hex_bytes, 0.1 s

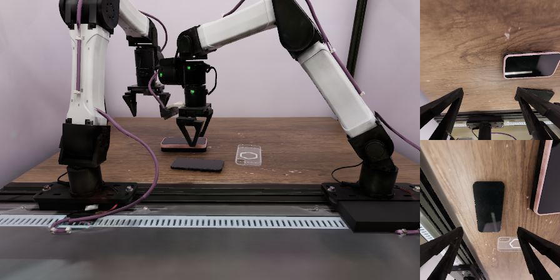R -37 217 667, 1 100 -3, 21 3 98, 88. L -203 181 814, -1 100 -1, 100 1 -9, 87. Camera 303, 0 32 95, 100 0 0

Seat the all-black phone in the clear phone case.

8007FC805800800800002800800800800800800000
